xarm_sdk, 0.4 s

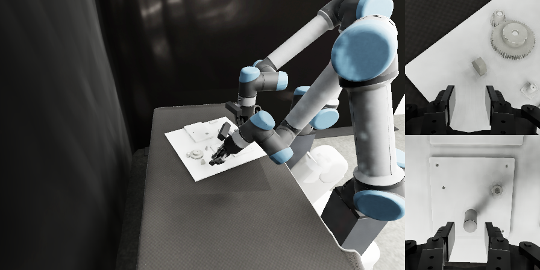R 354 -135 89, 0 1 -100, 32 -95 -1, 30. L 517 -4 58, 55 -28 -79, -44 -90 0, 30. Camera 672 709 696, -12 -81 -57, -99 15 -1
right.set_servo_cartesian([354.4, -135.4, 89.4, -179.7, -0.1, 18.7])
right.set_gripper_position(301)
left.set_servo_cartesian([516.9, -3.5, 57.6, 179.6, -37.8, -26.2])
left.set_gripper_position(302)

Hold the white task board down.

right.set_servo_cartesian([352.2, -135.4, 89.3, -179.9, 0.1, 18.5])
right.set_gripper_position(302)
left.set_servo_cartesian([517.0, -3.6, 53.2, 179.7, -37.7, -26.2])
